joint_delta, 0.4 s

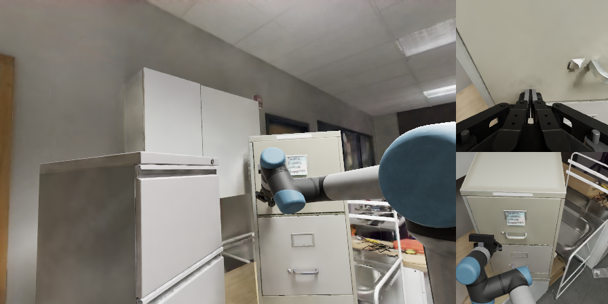R joints -204 -87 95 -149 -111 16, 612 -222 492, 52 -63 -58, -77 -64 0, 1. Camera 59 515 616, 73 -68 10, -68 -74 -5

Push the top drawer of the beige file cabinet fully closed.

R495506494496506496499
